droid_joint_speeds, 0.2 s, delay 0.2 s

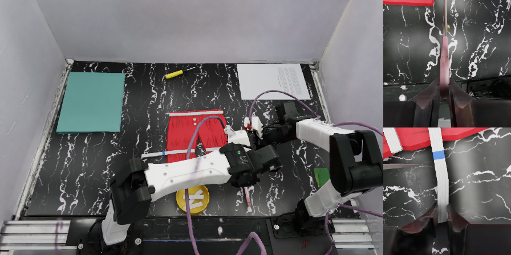R joints 5 91 45 -28 -39 -64, 280 -205 25, 16 64 -75, 96 -26 -1, 12. L joints -75 110 98 -58 -22 -74, 131 -113 137, 44 -23 -87, -1 -97 25, 9. Camera -171 92 945, 52 -7 -85, -10 -100 2

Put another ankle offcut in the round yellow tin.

[0.01, -0.05, 0.06, -0.10, 0.00, 0.01, 1.00, 0.00, 0.00, 0.00, 0.00, 0.00, 0.00, 1.00]
